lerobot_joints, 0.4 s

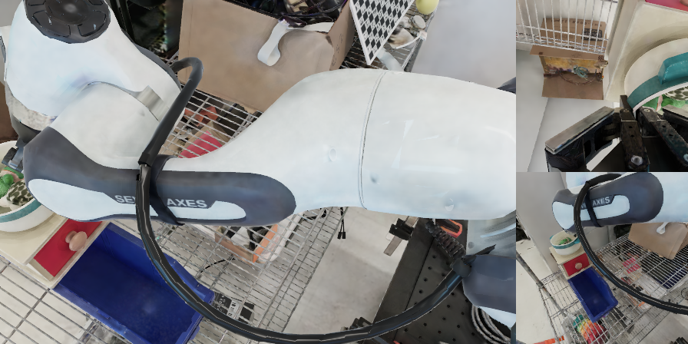R joints 27 61 -22 -49 23 138 -6, 885 253 293, 50 12 -86, -25 97 -1, 6. Camera 393 402 847, 29 -45 -84, -84 -54 0
{"j1.pos": 27.1, "j2.pos": 61.3, "j3.pos": -22.0, "j4.pos": -48.8, "j5.pos": 22.5, "j6.pos": 137.9, "j7.pos": -6.0, "grip.pos": 7}

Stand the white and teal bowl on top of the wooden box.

{"j1.pos": 26.9, "j2.pos": 61.7, "j3.pos": -21.5, "j4.pos": -49.1, "j5.pos": 23.2, "j6.pos": 140.4, "j7.pos": -6.3, "grip.pos": 0}
